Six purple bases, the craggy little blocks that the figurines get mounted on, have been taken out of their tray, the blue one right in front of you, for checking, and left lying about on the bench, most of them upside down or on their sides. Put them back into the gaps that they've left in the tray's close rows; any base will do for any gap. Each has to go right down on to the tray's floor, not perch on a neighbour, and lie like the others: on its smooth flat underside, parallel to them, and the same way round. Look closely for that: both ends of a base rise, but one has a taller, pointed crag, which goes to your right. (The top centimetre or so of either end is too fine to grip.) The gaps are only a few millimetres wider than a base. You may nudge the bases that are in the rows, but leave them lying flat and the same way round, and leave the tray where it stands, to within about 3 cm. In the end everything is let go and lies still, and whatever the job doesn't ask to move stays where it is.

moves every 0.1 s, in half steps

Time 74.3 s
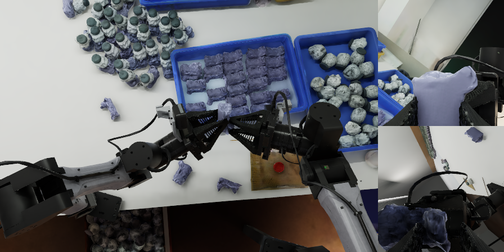C578 R521680291408526529505582443035 L519675295586474544524444421033

R500500500498498500465
R500500498498498500465
R500500498498498500488
R499500496498498500490 L498496502
R500500498498498500490
R500500498498498500491
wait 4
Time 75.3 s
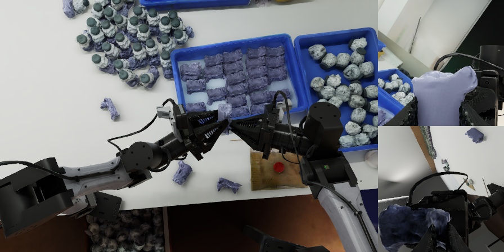C578 R521680292408526529505582443010 L519675295586475544524444420033

hold
hold
hold
hold
hold
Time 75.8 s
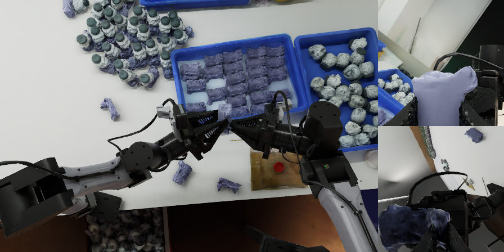C578 R521680292408526529505582443010 L519675295586475544524444420033

L500496500500502498516
L500496500500502498516
L500498500500500498512
R500490502
R501488504508502501490 L502504500
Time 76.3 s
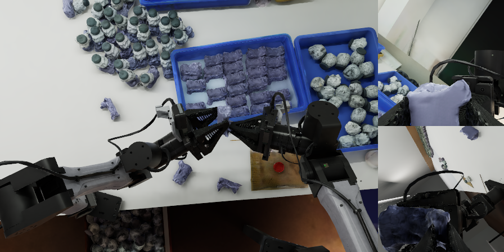C578 R520682291407527526506579440011 L519674295586473544523444420047

R501488504508502501490 L502506500
R511488507506500499490 L493508495
R521490507506500499490 L486512488
R535492521509502495490 L467528480495500507500
R546494538512506488490 L450544475492500511500
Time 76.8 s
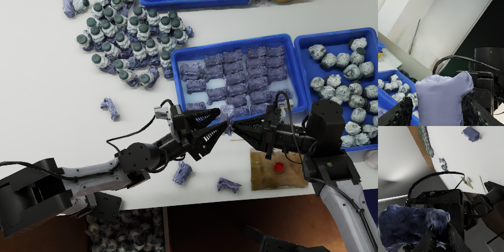C578 R523681292408527528506581442011 L516676294586474544524444421047

R544508556519510477490 L453560497481494521500
R540524565522512467490 L469576521472488530500
R538540569524514456490 L482598545461482540500
R543548575525516450490 L484616559456476547500
R551552576527514446490 L480610561454474547500
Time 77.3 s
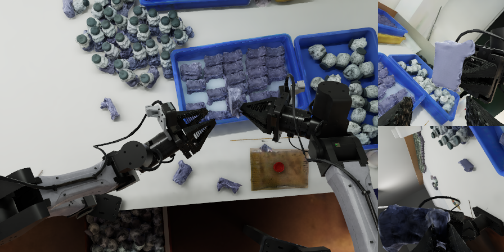C578 R528683303415538536520587455011 L511685299585493553537436432047

R555554573524512442490 L476596560456472543500
R560556568524510440490 L465588553457472540500
R564556564522508438490 L456590549459470540500
R567556557519504437490 L448592544460470542500
R568556555517502435490 L441590539459468540500
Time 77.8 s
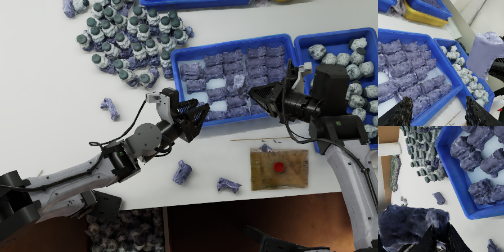C578 R535691315431557545547582468011 L506698309573523564559433456047

R572554550515500433490 L432586532459468540500
R575554546513498434490 L425584527461466540500
R576554540511494434490 L416580520461466540500
R580554535507492434490 L409576515463464540500
R579552531505490435490 L402572510463464540500
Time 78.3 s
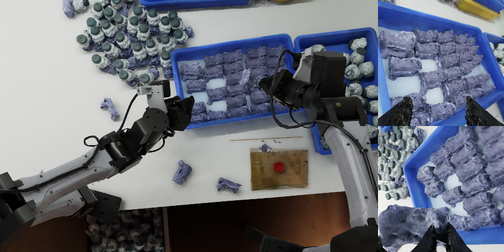C578 R544698323448571548571566478011 L496708315556547568576438480047

R581550527503488433490 L399570502463464540500
R582546521499486434490 L392564495465464541500
R583546518497484434490 L389562489465464541500
R585544514495482436490 L382558482466462543500
R584544510491482437490 L378554477466462543500
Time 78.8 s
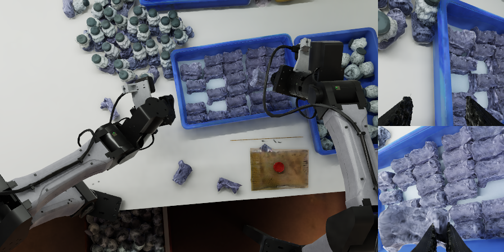C578 R554705328471584545593536492011 L479717316529570566588454511047

R584542506489480437490 L374550469466462545500
R583538502487480437490 L372548464466464545500
R568530496489486451490 L398538466473474538500
R570528496487486453490 L397534460473474538500
R572526498485484452490 L395530456473472540500
